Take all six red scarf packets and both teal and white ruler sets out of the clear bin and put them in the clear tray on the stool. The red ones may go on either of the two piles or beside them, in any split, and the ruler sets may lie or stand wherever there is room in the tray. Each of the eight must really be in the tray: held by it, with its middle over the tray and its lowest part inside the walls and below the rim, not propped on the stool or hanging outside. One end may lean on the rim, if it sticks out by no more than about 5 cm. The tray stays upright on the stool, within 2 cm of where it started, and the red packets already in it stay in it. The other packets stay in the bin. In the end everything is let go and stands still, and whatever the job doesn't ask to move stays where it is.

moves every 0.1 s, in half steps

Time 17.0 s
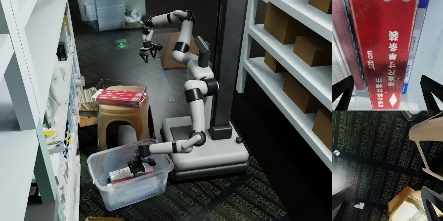C534 R472754776515598490448499414090e532676765 L454849591484599494541501409084e539772587

L494510501
L491508503
L489506506
L489508502
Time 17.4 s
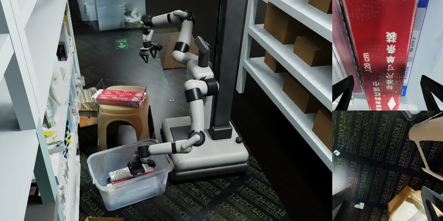C534 R472754776515598490448499414090e532676765 L453852591485599493541500409084e537772588

L491510503
L491508504
L491508504
L491508504
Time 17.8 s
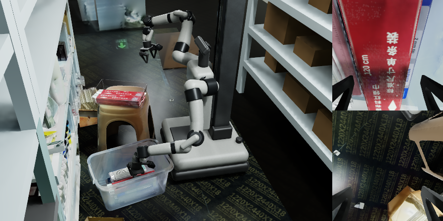C534 R472754776515598490448499414090e532676765 L453853590485599493541500409084e536773589

L493510503
L493510505
L493508503
L495508505
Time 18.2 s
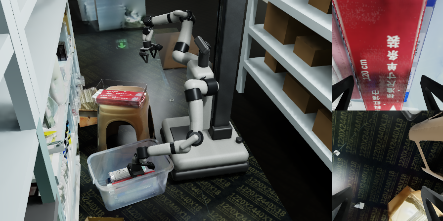C534 R472754776515598490448499414090e532676765 L453855590485599493541500409084e535773589

L495508503
L495510505
L495510505
L495510505
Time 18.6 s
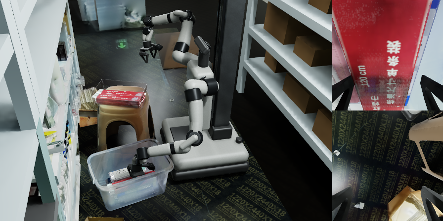C534 R472754776515598490448499414090e532676765 L453857591485599493541500409084e535773590

L493510503
L493510503
L493508505
L493508505
